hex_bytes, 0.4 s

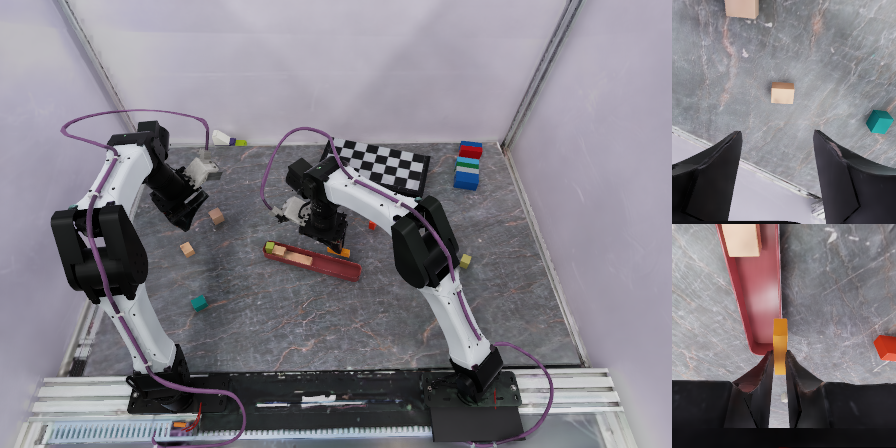R 1 831 509, -5 100 0, 33 2 95, 10. L -369 777 558, 18 97 17, 65 1 -76, 59. Camera 906, 0 82 57, 100 0 0

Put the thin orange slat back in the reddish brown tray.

88578E85980E7E67C6FFF8008008008008008004C8
